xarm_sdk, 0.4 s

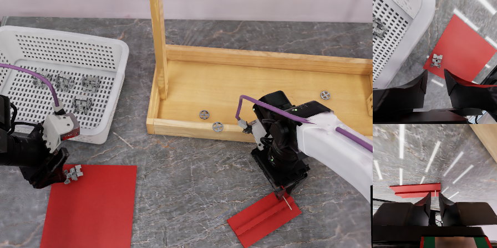R 254 -199 35, 0 -1 -100, 49 -87 1, 21. L 281 285 59, 27 -51 -82, -82 -57 8, 45. Camera -23 -3 841, 47 2 -88, 3 -100 0
right.set_servo_cartesian([254.2, -198.9, 34.9, 179.6, 0.2, 29.1])
right.set_gripper_position(206)
left.set_servo_cartesian([280.6, 285.4, 58.5, 174.4, -34.7, -51.8])
left.set_gripper_position(451)

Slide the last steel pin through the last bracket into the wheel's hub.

right.set_servo_cartesian([254.9, -198.6, 29.8, 179.6, 0.3, 28.7])
right.set_gripper_position(203)
left.set_servo_cartesian([277.0, 285.6, 59.4, 166.5, -30.8, -25.5])
left.set_gripper_position(458)
